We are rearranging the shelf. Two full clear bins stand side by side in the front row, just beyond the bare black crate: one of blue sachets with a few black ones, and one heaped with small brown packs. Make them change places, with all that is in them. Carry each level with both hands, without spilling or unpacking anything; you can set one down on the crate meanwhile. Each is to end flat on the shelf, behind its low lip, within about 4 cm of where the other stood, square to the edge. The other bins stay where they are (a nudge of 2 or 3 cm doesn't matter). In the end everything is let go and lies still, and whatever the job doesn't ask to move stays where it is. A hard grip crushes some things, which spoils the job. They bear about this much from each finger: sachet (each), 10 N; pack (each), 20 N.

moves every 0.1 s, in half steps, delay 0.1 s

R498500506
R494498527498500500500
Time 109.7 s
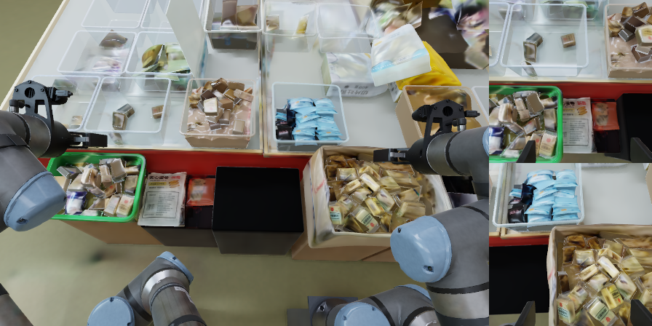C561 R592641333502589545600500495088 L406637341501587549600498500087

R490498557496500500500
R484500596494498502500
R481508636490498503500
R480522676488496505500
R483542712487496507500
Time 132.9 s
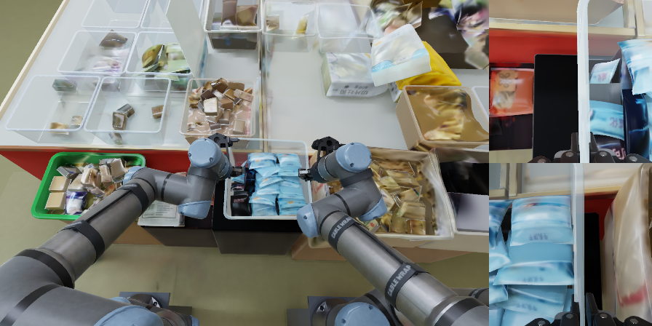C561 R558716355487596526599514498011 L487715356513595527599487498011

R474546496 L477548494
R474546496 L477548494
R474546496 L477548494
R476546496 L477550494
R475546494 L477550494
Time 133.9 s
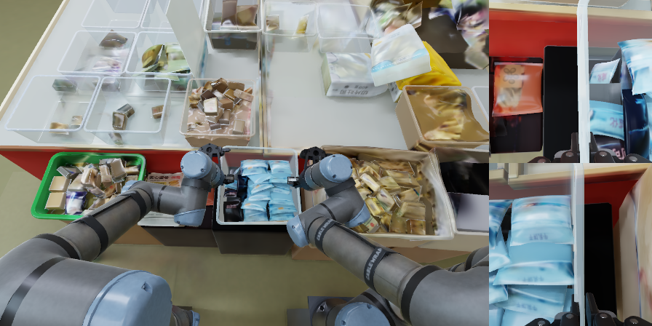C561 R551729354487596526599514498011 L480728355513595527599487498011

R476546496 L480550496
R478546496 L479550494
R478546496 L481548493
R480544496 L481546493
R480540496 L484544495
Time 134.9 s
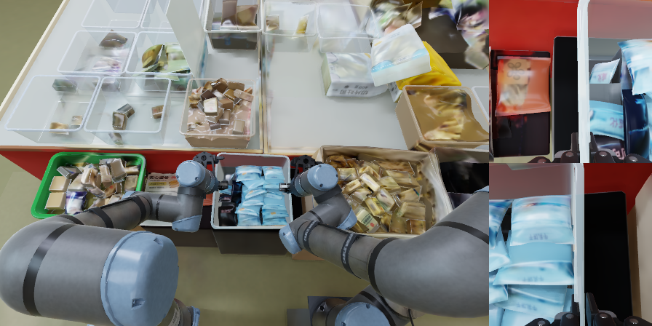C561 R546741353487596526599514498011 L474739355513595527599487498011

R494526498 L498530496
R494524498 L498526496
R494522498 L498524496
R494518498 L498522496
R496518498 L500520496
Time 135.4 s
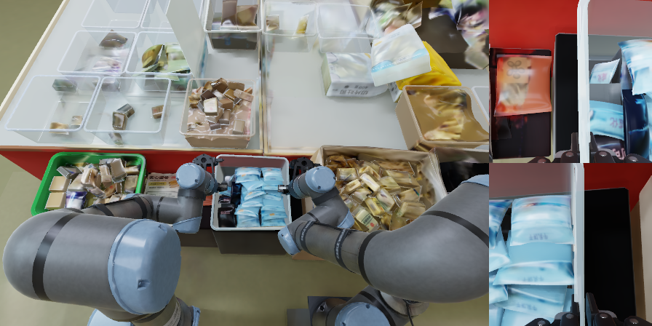C561 R545744353487596526599514498011 L474743355513595527599487498011

R496516498 L500520496
R496514498 L500518496
R496514498 L500518496
R496512498 L500516496
R498512498 L502516496
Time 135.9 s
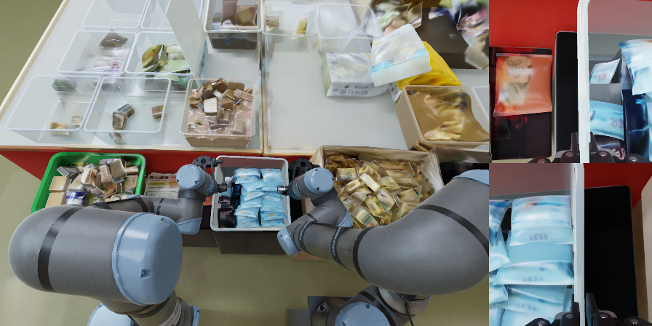C561 R545746353487596526599514498011 L473745354513595527599487498011

R498512498 L502516496
R498510498 L502514496
R498510498 L502514496
R498510498 L502514496
R498510498 L502514496
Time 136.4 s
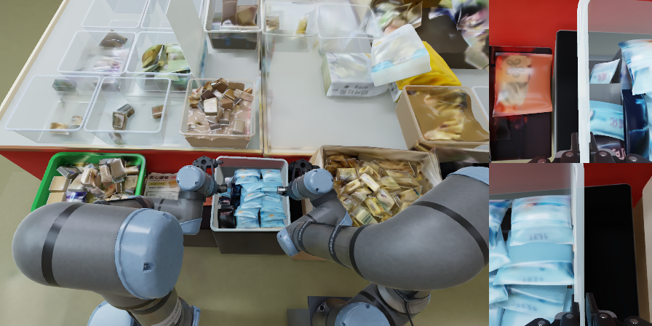C561 R545748353487596526599514498011 L473746354513595527599487498011

R498512498 L502514496
R498512498 L502516496
R498512498 L502516496
R498508498 L502514496
R498506498 L502510496
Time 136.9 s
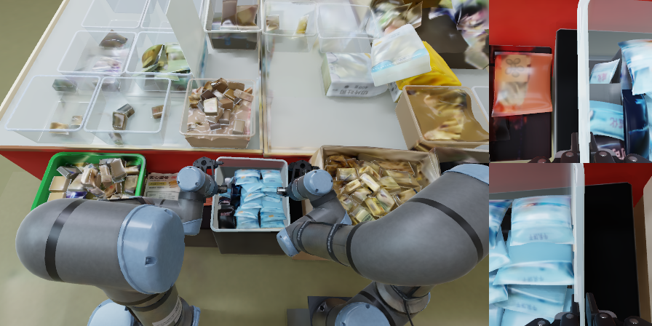C561 R545749353487596526599514498011 L473747354513595527599487498011

R498504498 L502508496
R498504498 L502508496
R498504498 L502506496
R498504498 L502506496
R498504498 L502506496
R498504498 L502506496
R498504498 L502506496
R498504498 L502506496
R498502498 L502506496
R498502498 L502506496
R498502498 L502506496
R498502498500500500525 L502506496498500498525
R498500498500500500525 L502504496498500498525
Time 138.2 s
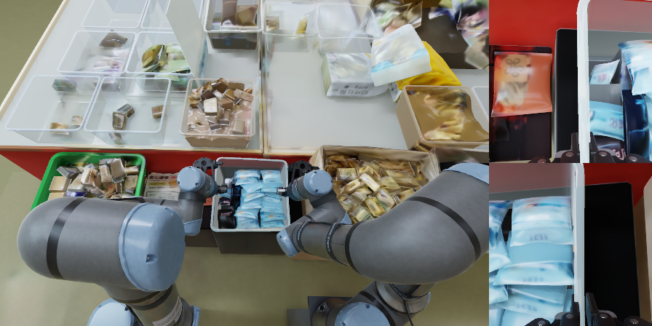C561 R545749353487596526599514498011 L473748355513595527599487498011

R498498498500500500525 L502502496498500498525
R498496498500500500525 L502498496498500498525
R500484498498500500522 L496488496498500500516
R502474498498500500506 L496478496
R502464498 L496468496
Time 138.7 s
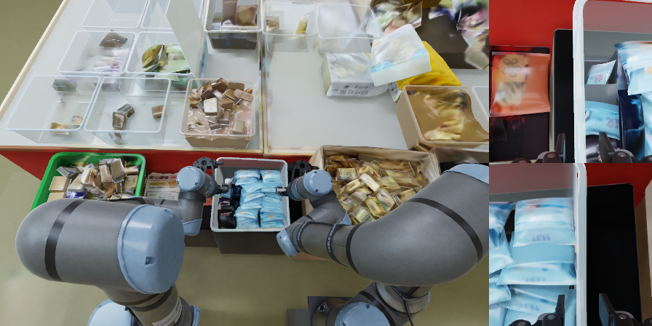C561 R544748353487595527599514498036 L474747354514595527599486498035

R502458500 L496462498
R504456500 L496458498
R504454498 L496456498
R504454498 L496456498
R504454498 L496456498
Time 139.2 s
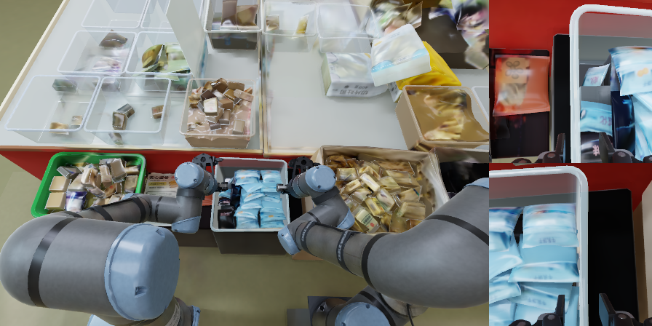C561 R544742353486596526599515498036 L474740354514595527599486498035

R502454500 L494456498
R500454502 L494458500
R498454504 L492458503
R497456508 L491458507
R495456512 L489460511
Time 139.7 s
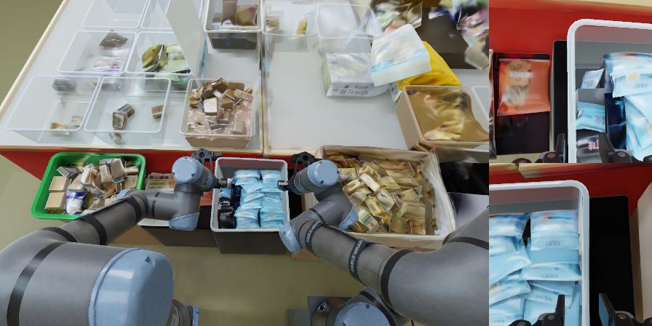C561 R544735353486596526599515498036 L474733355514595527599486498035

R493458515 L487460515
R492460521 L483464519
R490464523 L482466524
R488466527 L480468526
R486468527 L480470528
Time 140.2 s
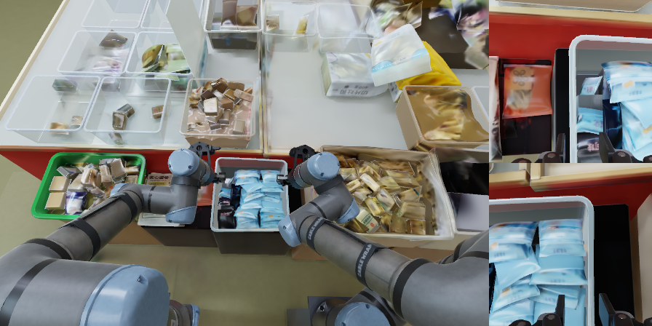C561 R543728356486596526599515498036 L472726357514595527599486498035

R484468529 L478472528
R484470531 L478474530
R485472533 L476476532
R483472533 L476476532
R483474533 L476476532
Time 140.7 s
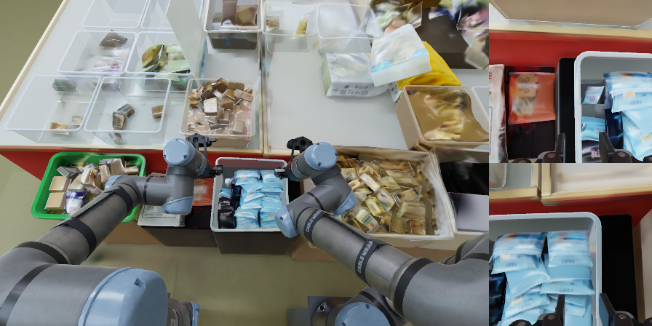C561 R540723360486595526599515498036 L470721362514595527599486498035

R483476533 L476476532
R483476533 L476476532
R485476533 L476478532
R485476533 L476478532
R485478533 L477478534
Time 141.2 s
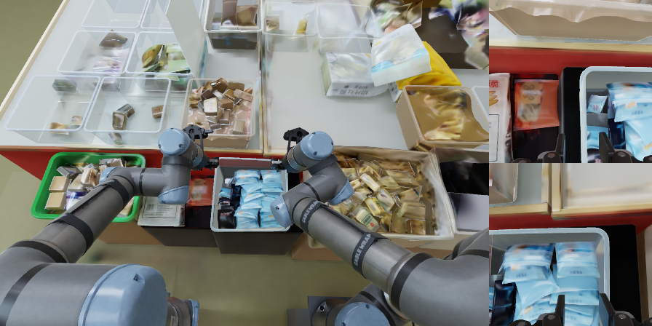C561 R537718366486595527599515498036 L467717367514595527599486498035

R483478533 L477478534
R483478533 L477478534
R483476533 L474480532
R483476533 L474480532
R483476533 L474480532
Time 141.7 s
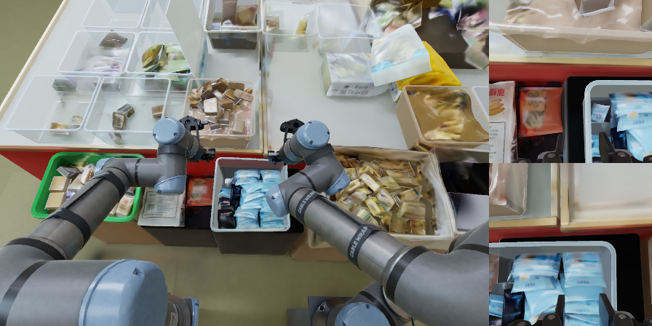C561 R534714371486595527599515498036 L464712372514595527599486498035

R483476533 L476480532
R485478533 L476480532
R485478533 L476480532
R485478535 L476480532
R483478535 L477482534
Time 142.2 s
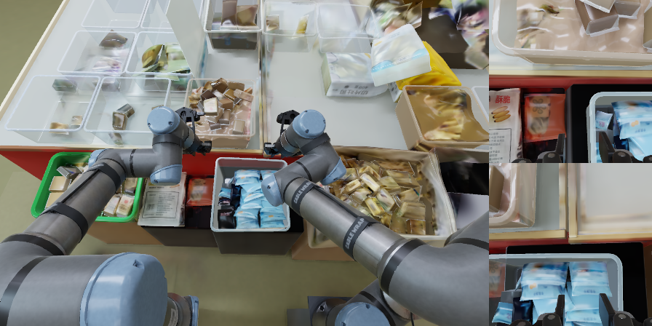C561 R531710376486595527599515498036 L461708377514595527599486498035

R483476535 L477482534
R483476535 L475482534
R483476533 L475480534
R483478533 L474480532
R483480533 L477482534
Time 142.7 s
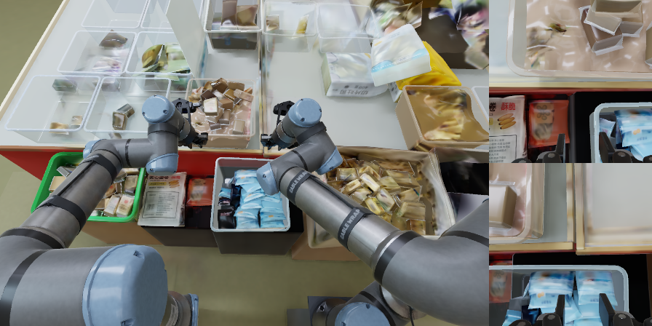C561 R528705381486595527599515498036 L458704382514595527599486498035

R483480535 L477484534
R485482537 L477484536
R485482537 L477486536
R485484539 L477486538
R485486539 L477488538
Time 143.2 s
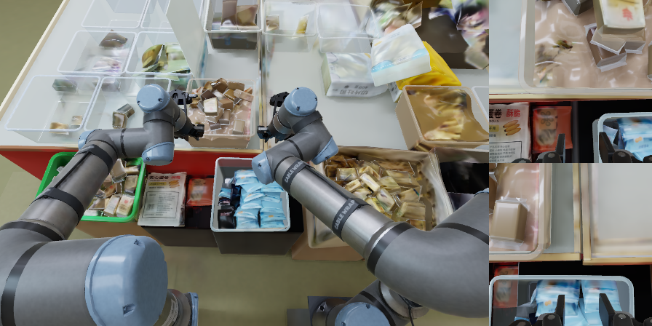C561 R525701387486595527599515498036 L455700388514595527599486498035

R485486541 L477490540
R485488541 L479492540
R487490543 L479494542
R488492545 L479496542
R488494545 L479498544
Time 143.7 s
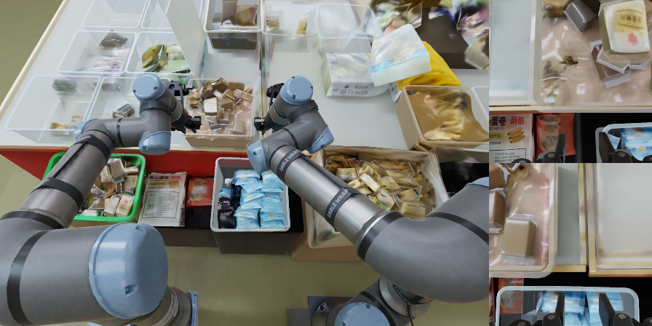C561 R522698393486595527599515498036 L452697394514595527599486498035

R488496545 L479500544
R488498545 L481502544
R490502547 L482504546
R490504547 L484506545
R492506547 L484508545
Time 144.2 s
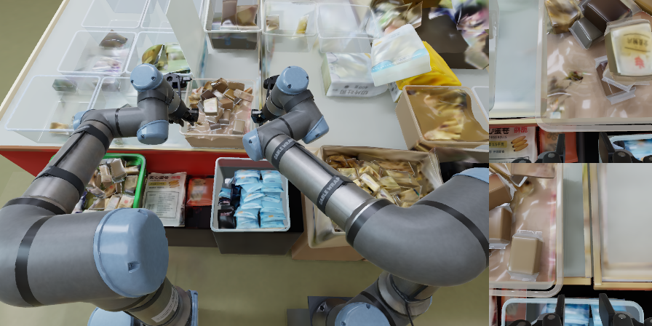C561 R520697400486595527599515498036 L450696401514595527599486498035

R492506547 L484510545
R492506547 L484510545
R492506549 L484510545
R492506547 L484510545
R492506547 L484510545
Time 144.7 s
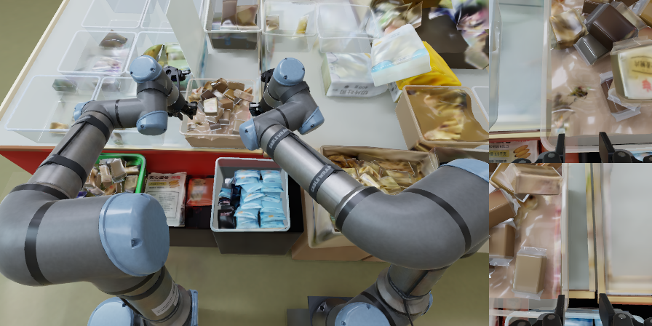C561 R518696407486595527599515498036 L448696408514595527599486498035

R492506547 L484510545
R492506547 L484510545
R492508549 L484510547
R492508549 L484512547
R492508549 L484512547
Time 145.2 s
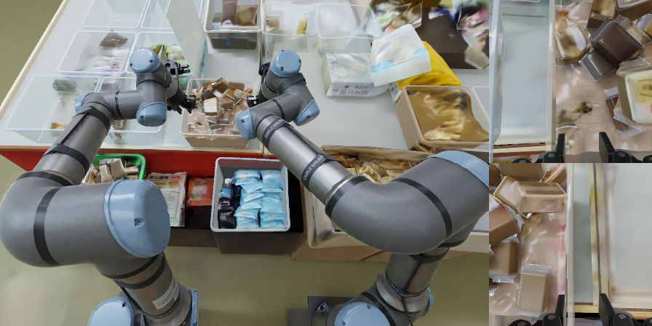C561 R517696414486595527599515498036 L447696415514595527599486498035

R492508549 L484512547
R492508547 L484512545
R492508547 L484512545
R492508547 L484512545
R492508545 L483512543
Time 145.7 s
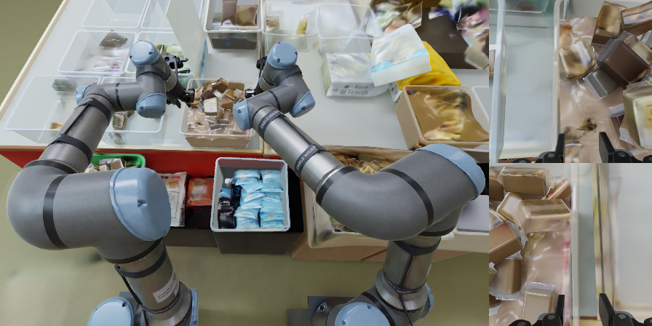C561 R515696422486595527599515498036 L445696422514595527599486498035

R493508543 L485512541
R493508539 L485512537
R495510535 L487512533
R497510532 L486512531
R496510528 L488512527
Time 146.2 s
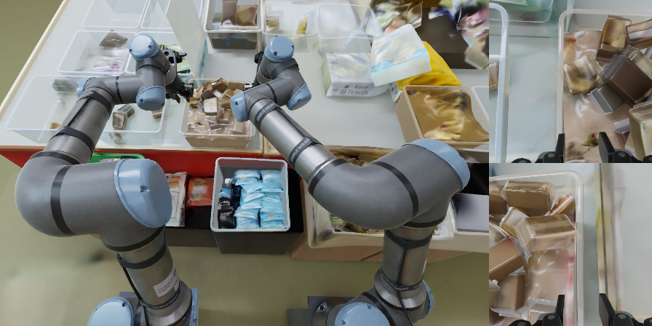C561 R513696428486595527599515498036 L444696428514595527599486498035

R498510526 L488512525
R498508524 L488512523
R498508520 L490512521
R497508518 L489512519
R499508516 L491512517
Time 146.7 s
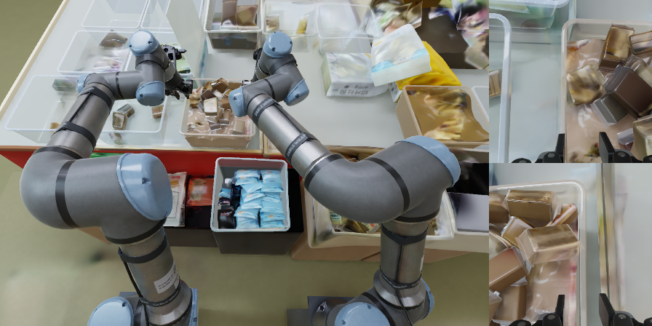C561 R513696432486595527599515498036 L443696432514595527599486498035

R499510514 L491512513
R501510512 L491512511
R501510512 L491512511
R501510510 L491512509
R501510510 L493512509
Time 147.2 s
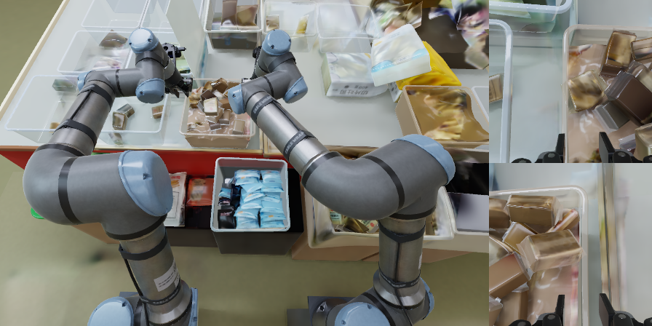C561 R512696434486595527599515498036 L442696435514595527599486498035

R501510510 L493512509
R501510508 L492512507
R501508508 L492512507
R501508508 L492512507
R501508508 L492512507
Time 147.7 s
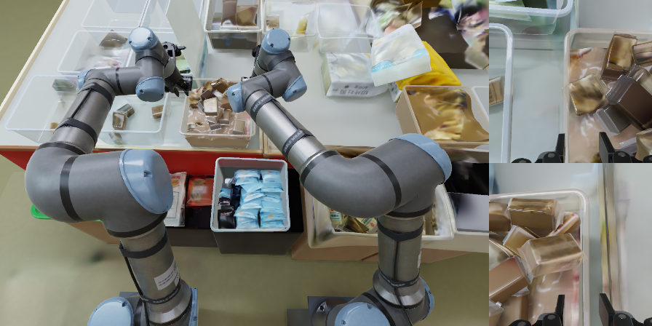C561 R512696435486595527599515498036 L442696436514595527599486498035

R501510508 L492512507
R501510508 L492512507
R501510508 L492512507
R503510508 L492512507
R502510506 L492512507
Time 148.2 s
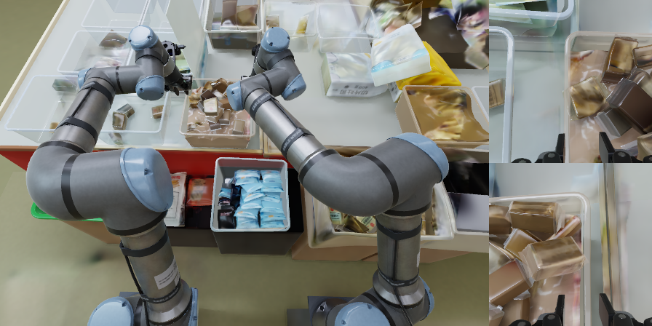C561 R511696437486595527599515498036 L442695437514595527599486498035

R502510504 L492512505
R502510502 L494512502
R502508502 L494512500
R502508502 L494512498
R502506500 L494512498
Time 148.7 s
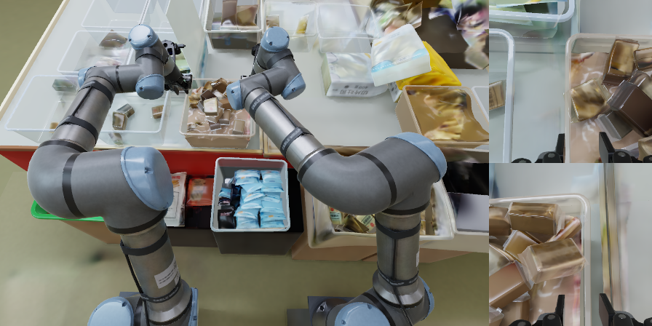C561 R511697437486596526599515498036 L441696438514595527599486498035

R502504500 L496510498
L498506498
hold
hold
hold
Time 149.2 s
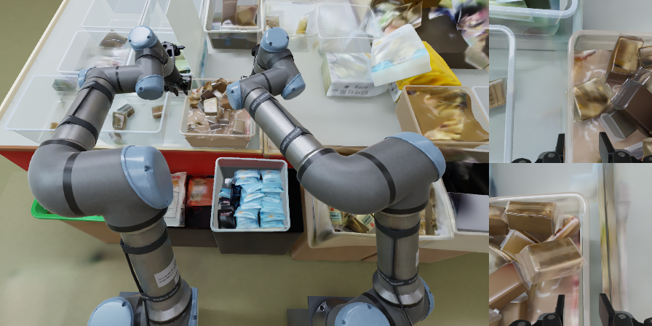C561 R512697437487596526599514498036 L441697438514596526599486498035

hold
R500510500 L500510500
R498522500 L500522498
R498534502 L498534498
R496544502 L498542498
R496548502 L498548498
R496550502 L498548498
R496548502 L498546498
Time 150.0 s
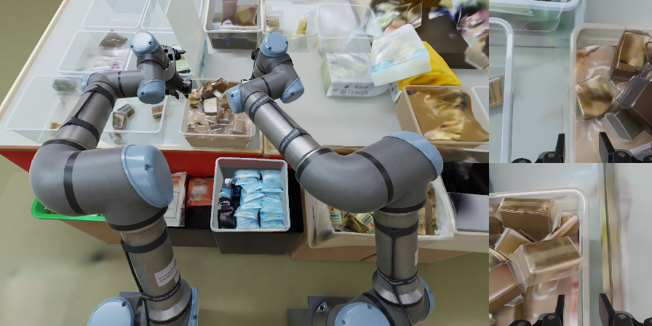C561 R512702438487596526599514498036 L440702437514596526599486498035

R496544502 L498544498
R496538500 L498538498
R498536500 L498534500
R498532500 L498530500
R498530500 L500528500
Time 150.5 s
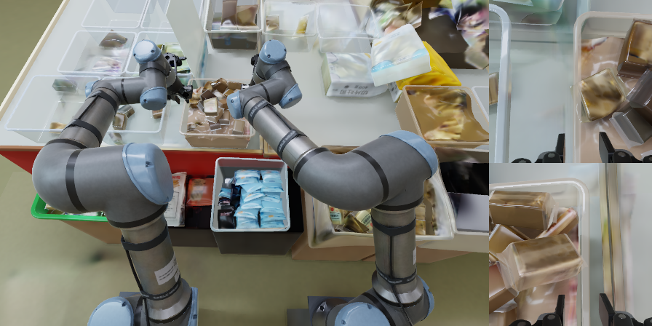C561 R511708438487596526599514498036 L440708437514596526599486498035

R498528500 L500526500
R498526500 L500524502
R498524500 L500522502
R498522498 L500522502
R498520498 L500520502
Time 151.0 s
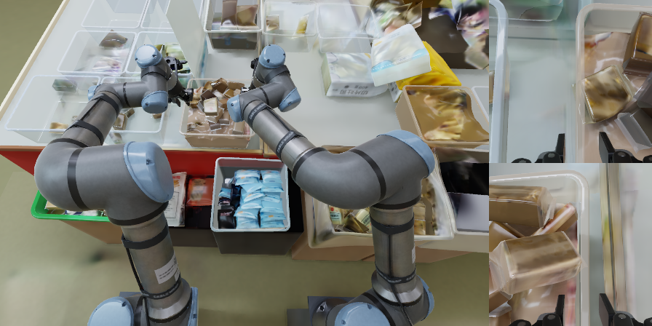C561 R511712438487596526599514498036 L440712437514596526599486498035

R498518498 L500518500
R498518500 L500516500
R498516500 L500514500
R498514500 L500512500
R498512500 L500510502
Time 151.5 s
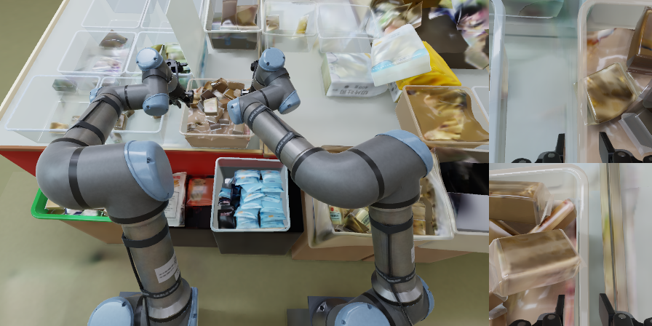C561 R511714438487596526599514498036 L440715437514596526599486498035

R498512500 L500510502
R498510500 L500510502
R498510500 L500510502
R498510500 L500510500
R498510498 L500508500
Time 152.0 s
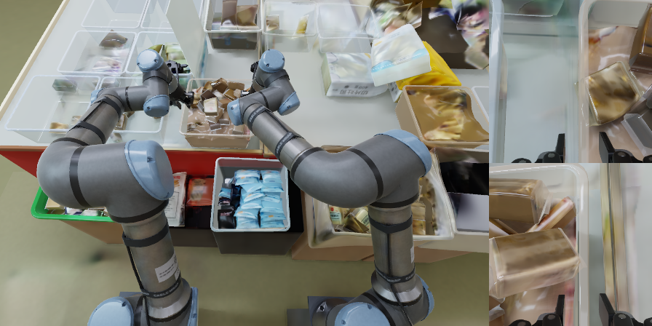C561 R511716438487596526599514498036 L440716437514596526599486498035

R498510498 L500508500
R498510498 L500508500
R498510500 L500508502
R496512500 L500508502
R496510500 L500508502
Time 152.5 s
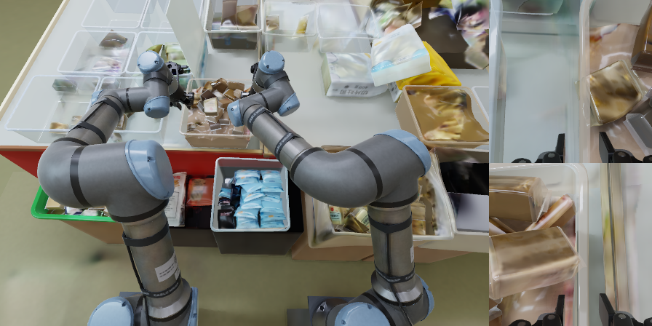C561 R511717438487596526599514498036 L440717437514596526599486498035

R498508500 L500506502
R498506500 L500504500
R498504498
hold
hold
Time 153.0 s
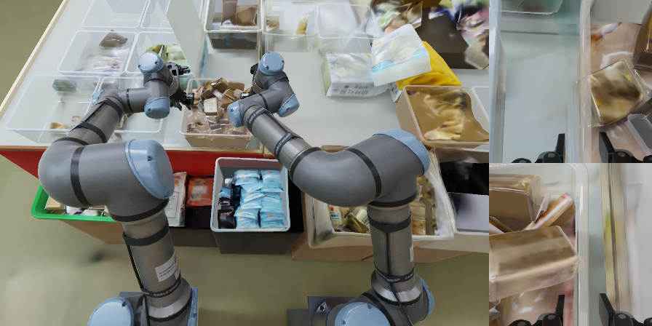C561 R511718438487596526599514498036 L440718437514596526599486498035

hold
R498498500500500500464 L500500502500500500464
R500498500500500500464 L500500502500500500464
R500498502500500500464 L500500500500500500464
L500498500
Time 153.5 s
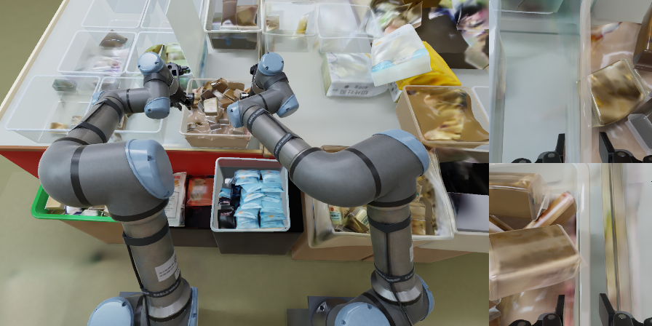C561 R511718438487596526599514498031 L440718437514596526599486498029

R500498502500500500473 L500496500500500500478
R500496502500500500488 L500496500500500500489
R500484500502500500489 L500484500500500500489
R500472500502500500489 L500472500500500500489
R500462500502500500489 L500460502
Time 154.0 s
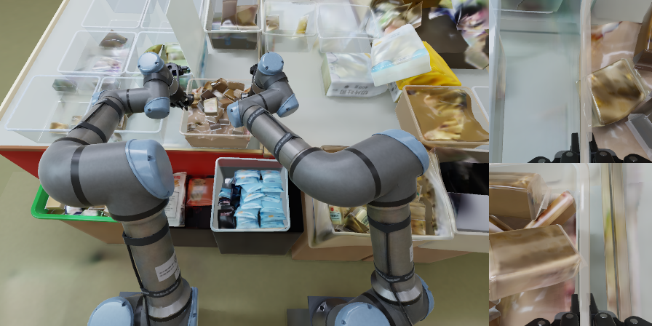C561 R511718438487596526599514498011 L440718437514596525599486498011

R500450502 L500450502
R500442502 L500442504
R500444502 L500446504
R500454502 L500456502
R500466502 L500468502
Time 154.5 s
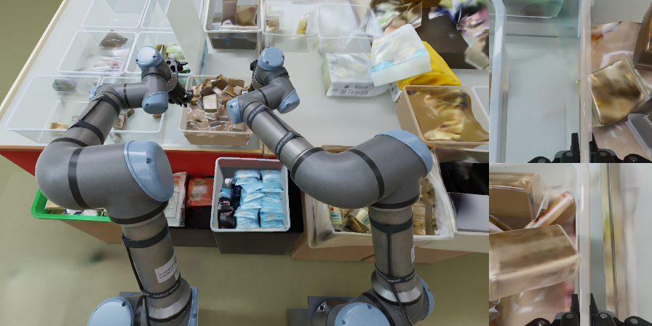C561 R511713438487596526599514498011 L440713437514596525599486498011

R500476502 L500478502
R500484502 L500484502
R500486502 L500488502
R500488500 L500490502
R500492500 L500494502
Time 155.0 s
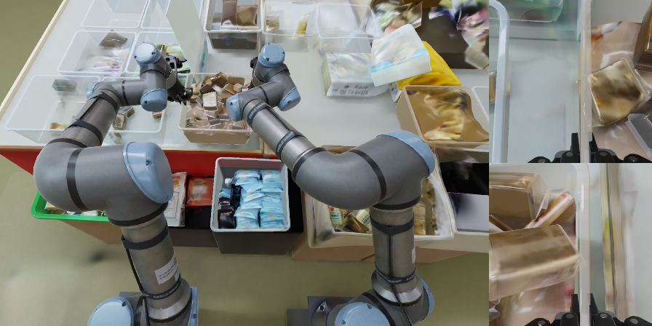C561 R511710438487596526599514498011 L440710437514596525599486498011

R500496500
hold
hold
hold
hold
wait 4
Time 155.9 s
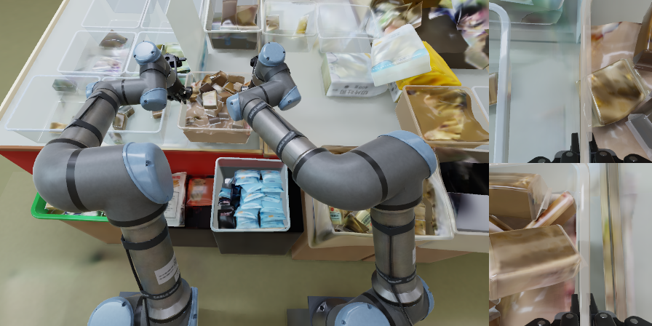C561 R511709438487595527599514498011 L440709437514596526599486498011

hold
R512502499 L512502499
R524502500 L524502498
R536500499 L536502497
R544498501 L544500499
R548494500 L548498498
R550494500 L550498498
R550492500 L550498500
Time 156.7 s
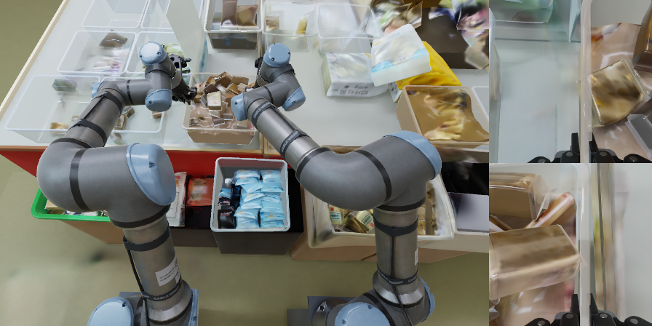C561 R516710438487596526599514498011 L445709437514596526599486498011

R548492500 L550496500
R548492502 L550496500
R548492502 L550496500
R550492502 L550496500
R550492500 L550496500
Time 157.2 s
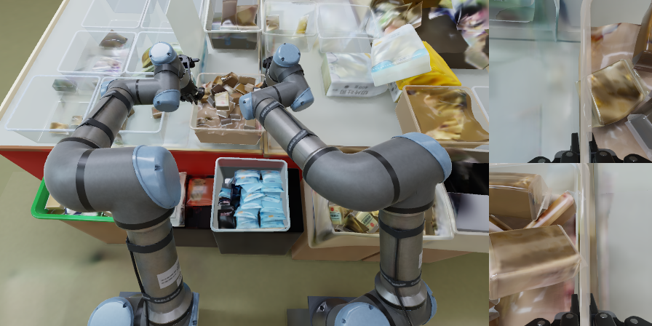C561 R523710438487596526599514498011 L452709437514596526599486498011

R550492500 L550496500502500500490
R550492500 L550498500
R550492500 L550498500
R548492500 L550498500
R548492502 L550496500
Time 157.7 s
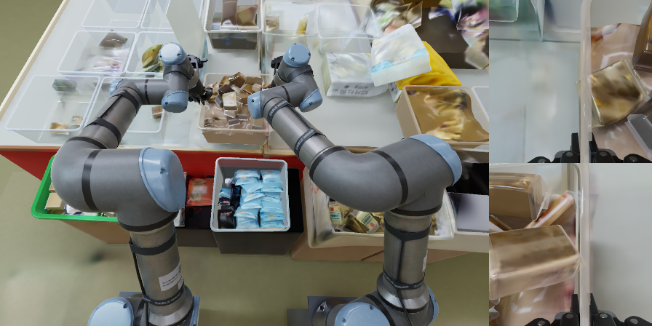C561 R531710437487596526599514498011 L460709437514596526599486498011

R550492502 L550496500
R550492502 L550496500
R550492502 L550496500
R550494500 L550496500
R550494500 L550496500
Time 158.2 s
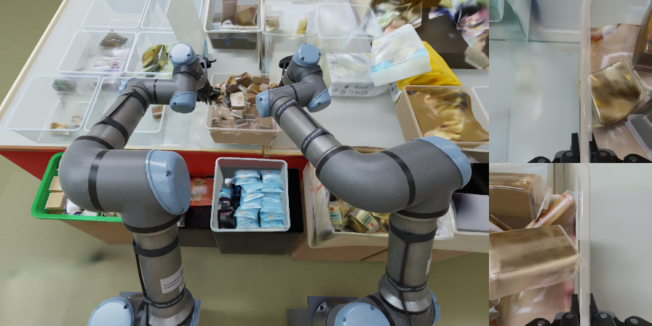C561 R538710437487596526599514498011 L467709437514595526599486498011

R550494500 L550498500
R550494500 L550498500
R550494500 L550498500
R550492500 L550496500
R550492500 L550496500
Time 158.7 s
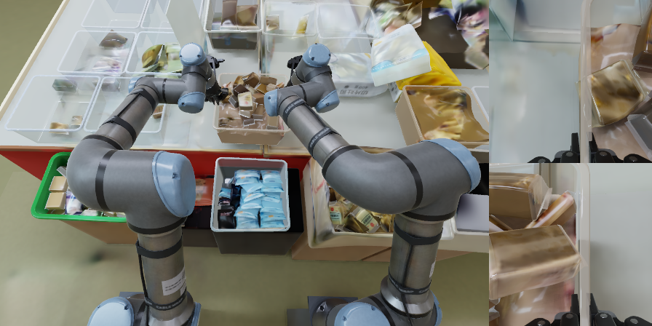C561 R545710437487596526599514498011 L474709437514595526599486498011

R550492500502500500490 L550496498
R550494500 L550496498
R550494500 L550498498
R550494500 L550498498
R548494500 L548498500
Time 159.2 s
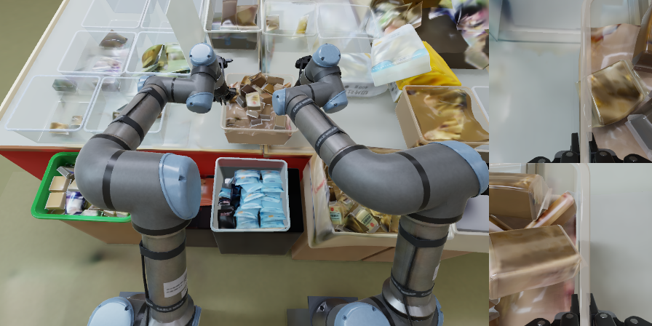C561 R553709437487596526599514498011 L482709436514595526599486498011

R548492500 L548496500
R548492500 L550496500
R550492500 L550496500
R550494500 L550496498
R550494500 L550498498
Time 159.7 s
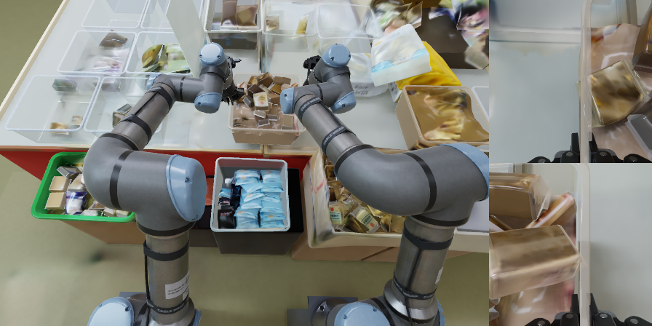C561 R560709437487596526599514498011 L489709436514595526599486498011

R550494500 L550498498
R550494500 L552498498
R550494500 L550498498
R550494500 L550498498
R550494500 L550498498
